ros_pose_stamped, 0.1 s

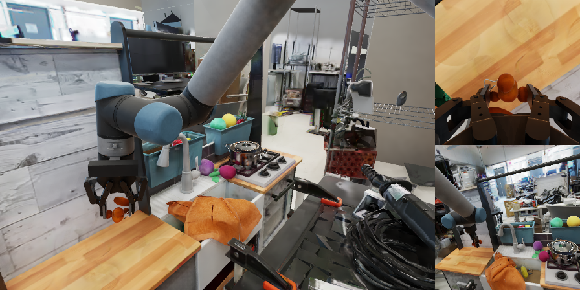R 691 231 201, 8 8 -99, 53 84 11, 48. Camera 181 459 550, 61 -72 -34, -76 -65 0
pose: {position: {x: 0.6913, y: 0.2308, z: 0.2014}, orientation: {x: 0.276, y: 0.959, z: 0.051, w: 0.028}}
gripper: {position: 0.0475}

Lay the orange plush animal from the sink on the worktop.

pose: {position: {x: 0.6919, y: 0.2432, z: 0.1955}, orientation: {x: 0.269, y: 0.961, z: 0.048, w: 0.024}}
gripper: {position: 0.0086}
